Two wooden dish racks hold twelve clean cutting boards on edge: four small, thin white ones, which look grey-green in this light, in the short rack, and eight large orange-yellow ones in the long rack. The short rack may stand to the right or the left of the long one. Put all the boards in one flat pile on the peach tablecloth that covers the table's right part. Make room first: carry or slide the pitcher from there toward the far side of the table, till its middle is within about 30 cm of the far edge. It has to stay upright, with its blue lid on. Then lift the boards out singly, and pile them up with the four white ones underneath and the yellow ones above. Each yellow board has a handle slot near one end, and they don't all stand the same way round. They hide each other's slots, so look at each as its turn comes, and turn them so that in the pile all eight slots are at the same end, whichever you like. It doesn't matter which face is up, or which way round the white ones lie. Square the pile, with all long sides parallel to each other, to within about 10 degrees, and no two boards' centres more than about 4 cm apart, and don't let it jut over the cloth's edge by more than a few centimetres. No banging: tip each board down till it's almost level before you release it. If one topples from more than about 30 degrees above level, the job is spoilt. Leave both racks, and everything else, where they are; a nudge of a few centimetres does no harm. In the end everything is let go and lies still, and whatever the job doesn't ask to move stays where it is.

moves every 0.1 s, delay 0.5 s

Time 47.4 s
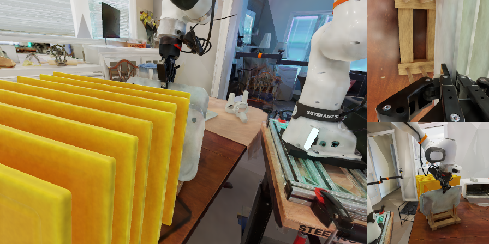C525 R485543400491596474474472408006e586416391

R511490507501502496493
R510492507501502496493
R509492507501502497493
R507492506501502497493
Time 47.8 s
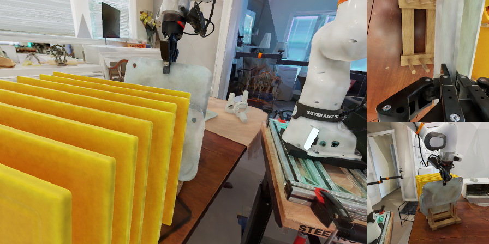C525 R486528403490596474475472407006e596414389

R505492504
R503494502
R501497500
hold
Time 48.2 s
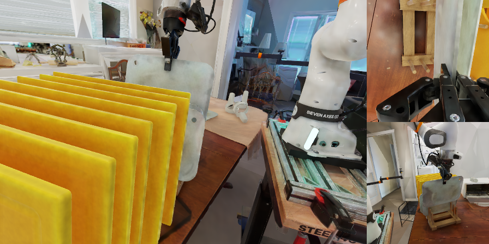C525 R487527404492596474474473407006e597414388

hold
R500502499
R500502499
R500502499
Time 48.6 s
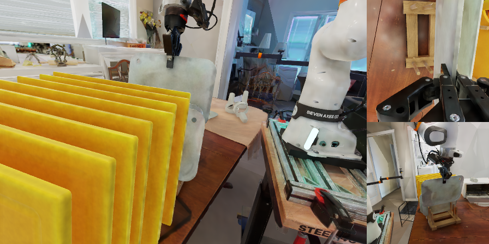C525 R489525405493597475472474408006e598413388

R500502499
R500502499
R500502499
R500502499
R500502499
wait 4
R500498515504501499493
R503495530508503498493
R504492543512505497493
R502491538509505498493
R502493540510505498493
R503497542511506497493
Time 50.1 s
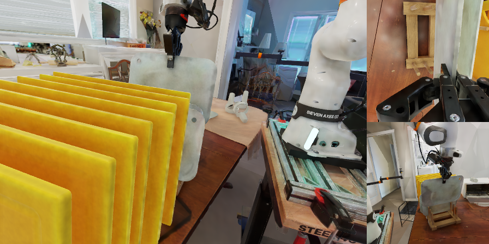C525 R490525405494597476472475407006e598413388

R504500548513506496493
R501500538510505497493
R499506539510505497493
R498511542511506496493
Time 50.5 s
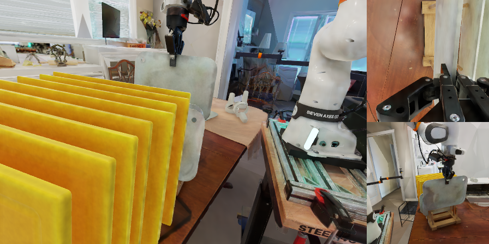C525 R491524416497599486468486406006e598413388

R498515547512506496493
R496513538509505497493
R495515539510505498493
R495517541511505497493
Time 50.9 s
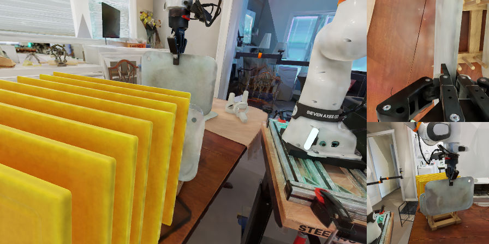C525 R494525427501600498463499407006e597414389

R496520546512506496493
R495517537509504498493
R495518538509504497493
R496519541510505497493
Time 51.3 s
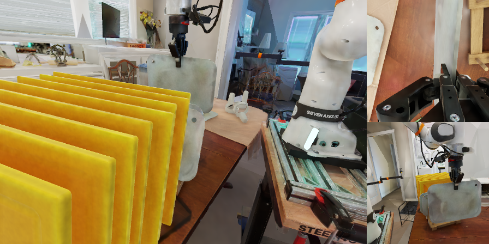C525 R496528437506599508459510409006e594414391

R497521546512505496493
R496518537509504497493
R496519538509504497493
R496520540510505496493
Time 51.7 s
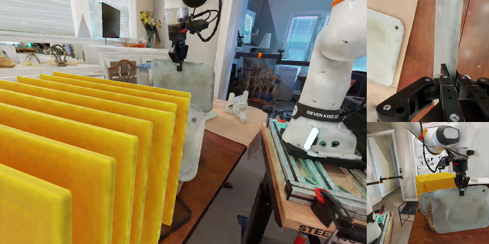C525 R498533448512598518456522413006e589416395

R497522545512505495493
R496518537509504496493
R497520537509504495493
R498520539510504494493
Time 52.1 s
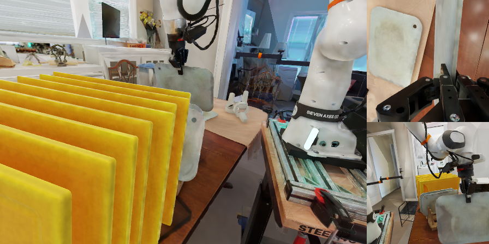C525 R499539459519594528453534419006e582419399

R500522544512505492493
R500518535509504493493
R501519536509505492493
R501519537510505491493
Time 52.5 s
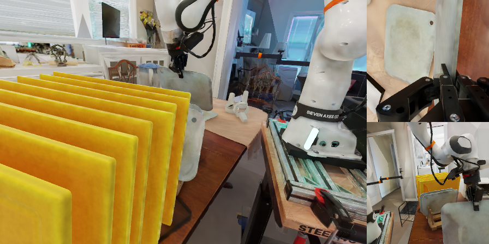C525 R500545470525590536451544425006e576423403

R502520542512505490493
R500517534510504492493
R501519535510504491493
R502520537511505490493
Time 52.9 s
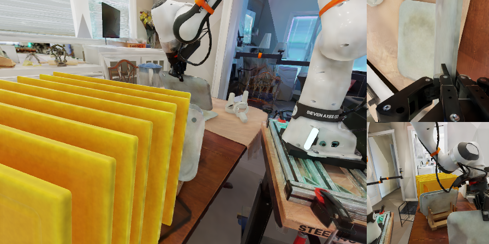C525 R501551481531585543450553431006e568428407

R503522541513505488493
R501518534510504490493
R502522533511503489493
R503525534512503488493
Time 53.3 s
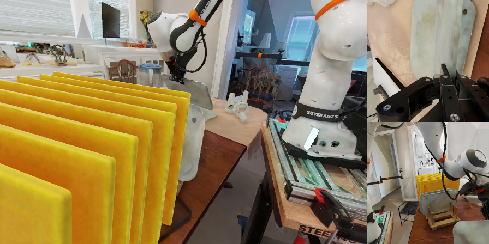C525 R503556491539578549451562439006e561435411

R506528537514504487493
R503522528511503489493
R504527523512501488493
R506531520514500487493
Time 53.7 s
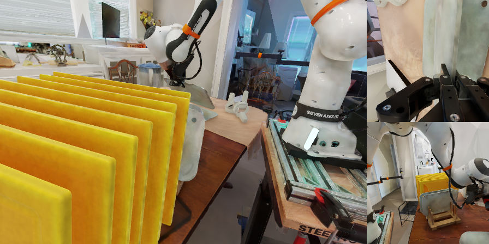C525 R505563501548570553454571447006e553444414

R508533518515500486493
R507535515514500487493
R505532513512499488493
R503525511511499489493
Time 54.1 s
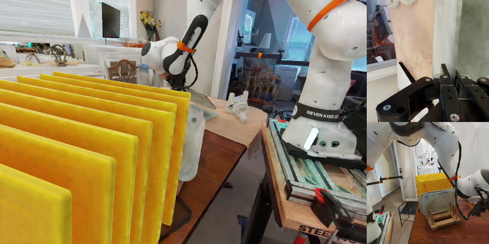C525 R507570508555561557459579455006e547454416

R502518510510499490493
R501512509508500492493
R500509508507500493493
R501507507506500494493
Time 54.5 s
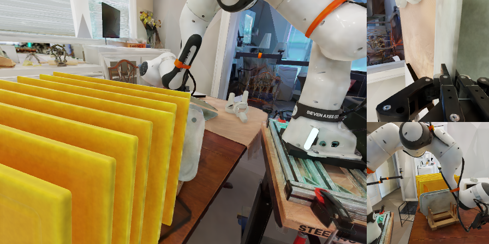C525 R509580511561549563467587465006e540466417

R502506505505499494493
R502507504505499494493
R502508503505499495493
R503509503504500495493
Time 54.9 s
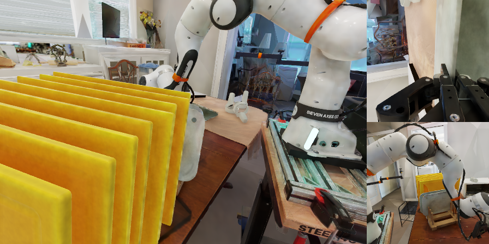C525 R510588513563540566472592471006e537477416

R503507502504500496493
R502505502503500496493
R502503501502500497493
R502501501502500497493
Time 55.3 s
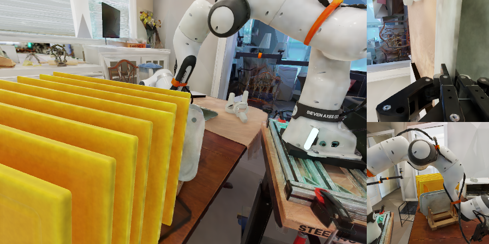C525 R510590514564536568475593474006e536482416

R502501500501499497493
R502501500501499497493
R502501500501500497493
R502500500
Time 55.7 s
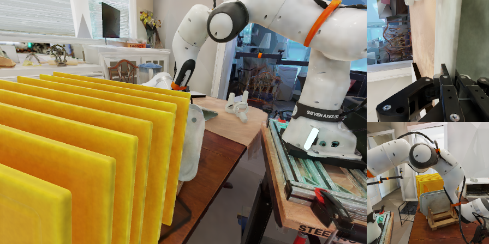C525 R510591515565534568477594476006e535485416

R502499500
R501498501
R501498500
R501498500
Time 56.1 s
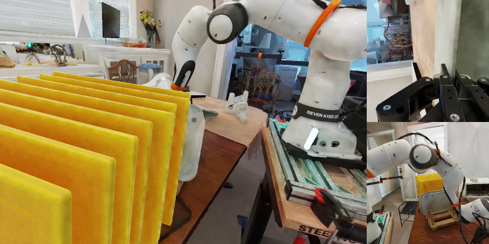C525 R510592515565533569478595476006e535486416

hold
hold
hold
R501500499499500500531
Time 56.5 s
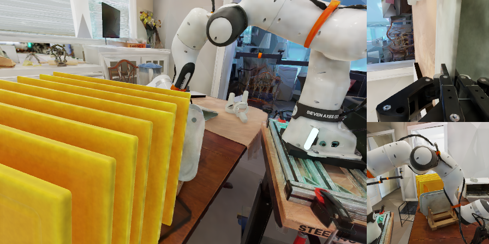C525 R510592515565531569479595477006e535487415

R500500499499500500531
R500500499499500500530
R500501498499500501521
R500502498499500501511
R500502498
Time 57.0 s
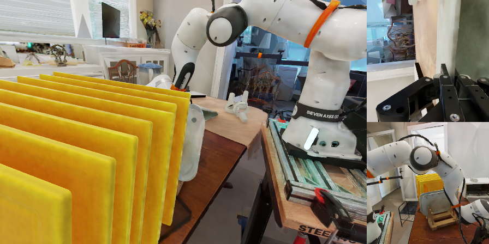C525 R511592515566531569479595478007e535487416

R500502498
R500502498
R500502498
R500502498
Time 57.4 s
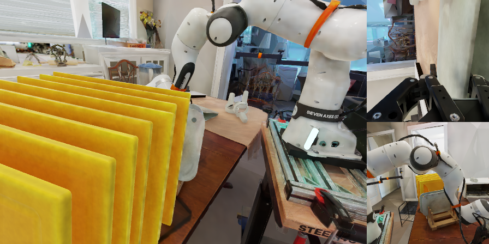C525 R511591515566530569480595478037e535487415

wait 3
R499509499495500505500
R498517498490500509500
R498518497487500512500
R499516498486500513500
R495512492488501510500
R491508487491501507500
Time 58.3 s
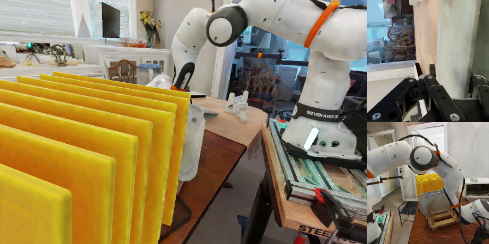C525 R511592515566531569479595477038e535487416

R486506481494501504500
R483505478495500503500
R482491477491500506500
R481475477488500510500
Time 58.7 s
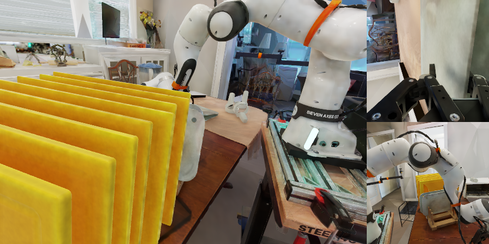C525 R509597514561544566470590468038e536484417

R487459466486498512500
R496449454484496513500
R506449440483495513500
R513452431482494513500
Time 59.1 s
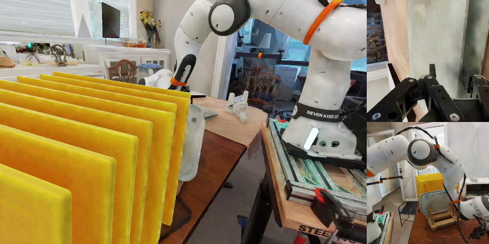C525 R505599508559552562464585462038e537479418

R517454428482493512500
R519456428482492512500
R519456429482492512500
R518455431482492512500
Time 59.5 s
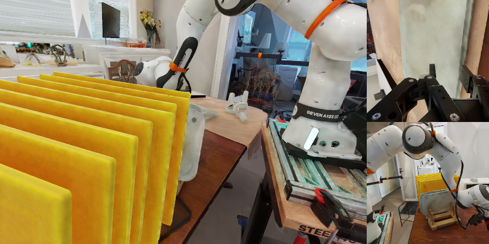C525 R497586497549567556456574450038e542462414

R517454433482492512500
R515453435482492512500
R514452437483492511500
R512452438483492511500
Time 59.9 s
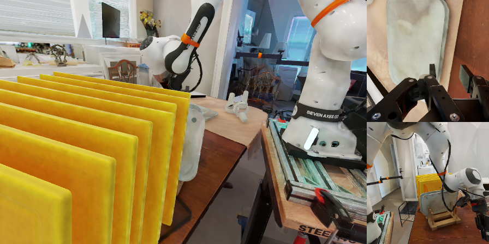C525 R498573475536581547452559435038e555440409

R511452439483492511500
R510452440484492511500
R509452441484492511500
R508452441484492511500
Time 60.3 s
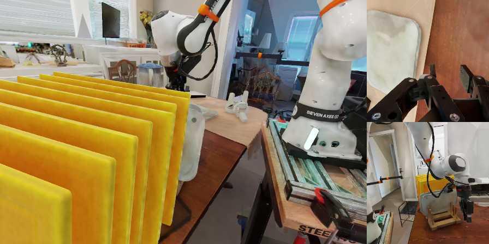C525 R500562456524591534452542423038e570426402

R507451441484492510500
R507451439484492509500
R507457444485492507500
R507463450486493505500
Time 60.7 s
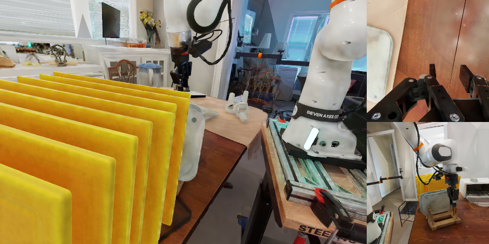C525 R503547432511598516455519413038e589416393

R506470457488494504500
R504478469490495503500
R502485473491496502500
R501490476491497502500
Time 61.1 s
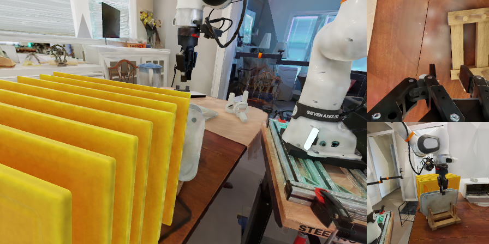C525 R504536415501600501460501408038e603413386

R500493478492497502500
R500494482493497501500
R499493486494498501500
R498493489495498501500
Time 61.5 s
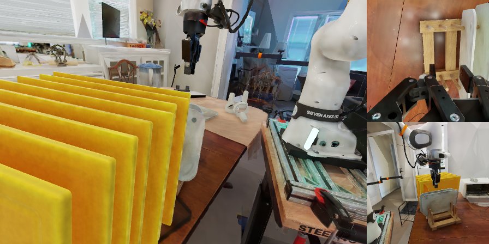C525 R506528401496599489466488407038e613413382

R498492491495498501500
R498492491495498501500
R497492492496499501500
R497492492496499501500
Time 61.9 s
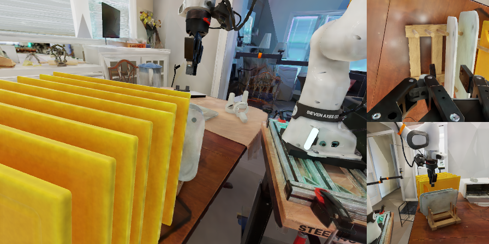C525 R507528393494598482469481407038e616413381

R497493494496499501500
R497493497
R496493500
R496493501
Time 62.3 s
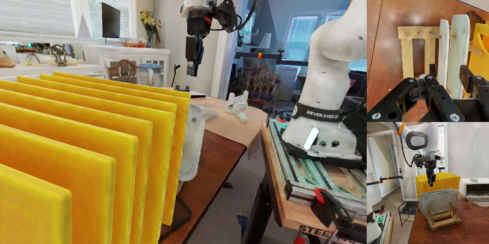C525 R507528390493597478471477407038e617413382

R495493501
R495493501
R495493501
R496494501
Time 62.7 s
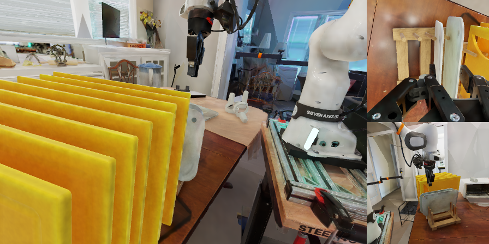C525 R507528388493597476472475407038e618413382

R497496500
R498498500
hold
hold
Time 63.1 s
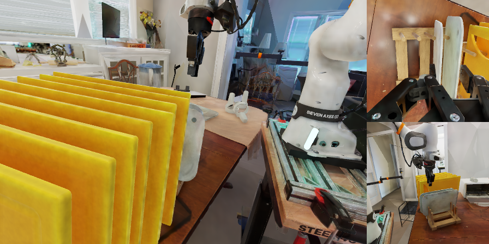C525 R507527388492597475472474408038e618413382

hold
R499502500
R499502500
R499502500
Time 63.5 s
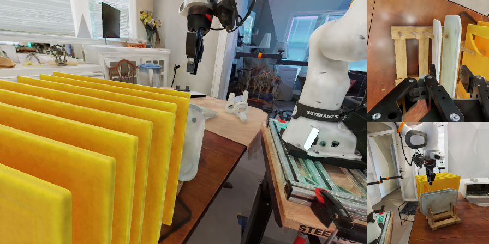C525 R506526388492596475472473408038e618413382

R499502501
hold
hold
hold
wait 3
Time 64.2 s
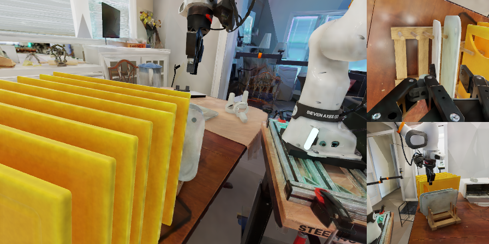C525 R506526388493596474472473408038e618413382

hold
R486505503
R472510505
R466513506
R458519507
R454523508
R456522507
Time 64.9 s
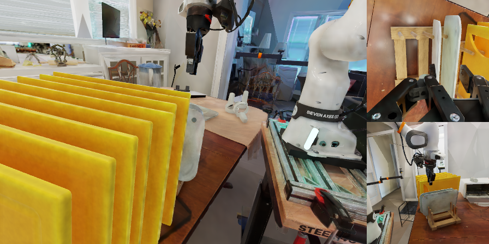C525 R506526388493596474472473408038e616413382

R456526505
R456529503
R466523501
R474529495
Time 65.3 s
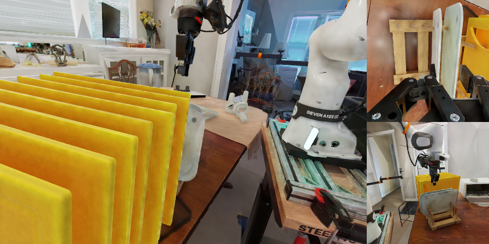C525 R498529390493596474472473408038e608413384

R480536491
R484535489
R488540487
R490543486
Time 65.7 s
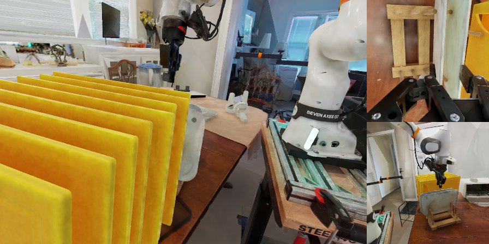C525 R486537392494596474472474408038e593414388

R492538487
R494532489
R495521491
R495513493
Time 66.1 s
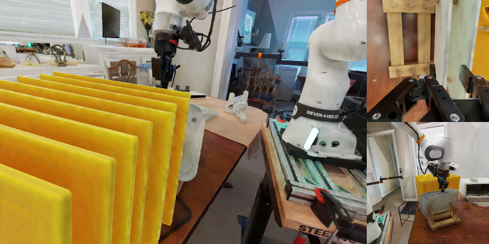C525 R483547390495596474472474408038e583417389

R495505495
R495501496
R495499496501500502462
R496499496501500502462
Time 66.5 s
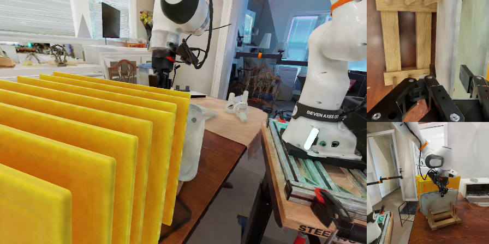C525 R482557388495596474472474408038e576420390

R497500496501500502464
R498500497501500502475
R499501498501501501485
R501501499500501500494
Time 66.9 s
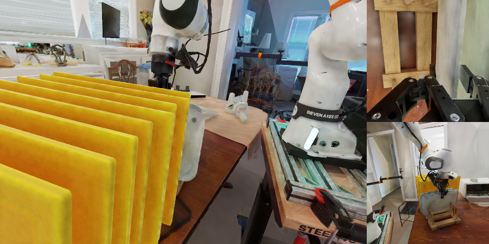C525 R481559387495596474472474408036e575421390

R501501499500501500493
R501501499500501500493
hold
hold
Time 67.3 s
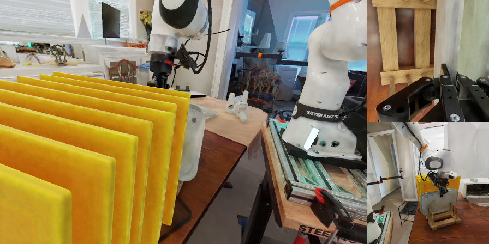C525 R480558387494597475473474407006e576420390

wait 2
R501496500
R502491502
R503471507
R505451512
R507430518
R511415522
R513430520
R515433520
R517437520502501497493
R515453516502501497493
R513466514502501497493
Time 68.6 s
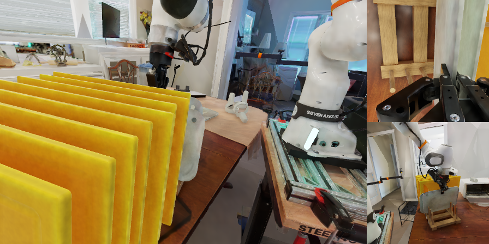C525 R479547389492596474473472408006e581418389

R512480510501501497493
R511488509501501496493
R510491509501501496493
R510491509501501496493
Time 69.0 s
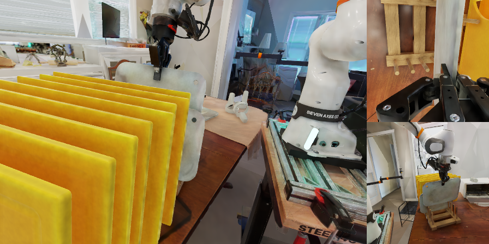C525 R480532392491596474474472408006e590415388

R508490508501501497493
R505491505
R503493501
R501497499
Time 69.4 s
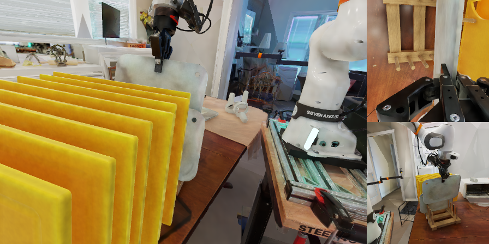C525 R481528393491596474474472408006e594414388

hold
R499502499
R499502499
R499502499
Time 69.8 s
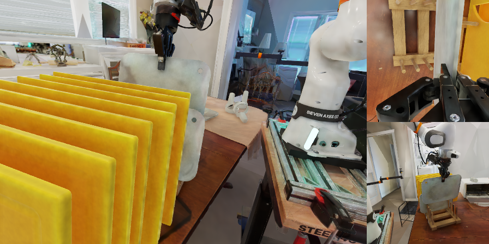C525 R483525395493597475472474408006e595414388

R499502499
R499502499
R499502499
R499502499
R499502499
R503499513504501499493
R507495528508503497493
R509491540511504496493
R508489535509504498493
R509489537509504497493
R511489540510505497493
